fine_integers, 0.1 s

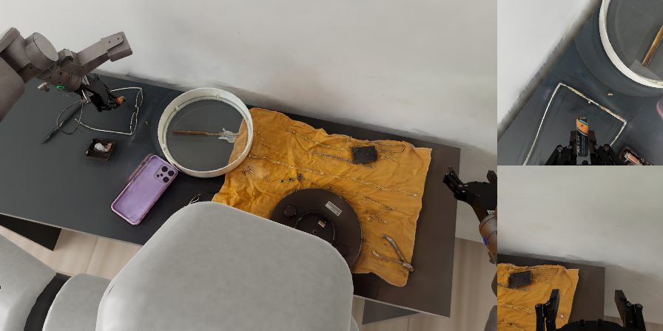R 426 -353 179, 81 14 -57, 16 -99 0, 70. L 456 419 67, 24 -29 -93, -77 -64 0, 13. Camera 19 -18 1023, 35 9 -93, 25 -97 0
42650,-35306,17864,-27060,-2201,-14199,7020,45628,41924,6657,26577,-12436,5095,1332

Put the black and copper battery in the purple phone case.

42647,-35290,17856,-27064,-2197,-14205,7020,45535,41892,6784,26554,-12489,5105,0
